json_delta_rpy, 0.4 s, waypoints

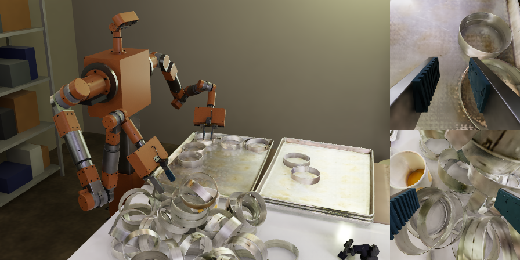R 394 -393 165, 58 1 -82, 0 -100 -1, 88. L 323 278 87, 14 -69 -71, -98 -20 0, 31. Camera 948 -1611 853, -32 88 -34, 94 34 0

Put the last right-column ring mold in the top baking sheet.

{"right": {"position": {"x": 0.2, "y": 0.0, "z": 0.2}, "rotation": {"roll": 0.1, "pitch": 0.1, "yaw": 0.1}}, "left": {"position": {"x": -11.5, "y": 2.7, "z": -3.0}, "rotation": {"roll": 0.0, "pitch": 0.0, "yaw": -2.0}}}
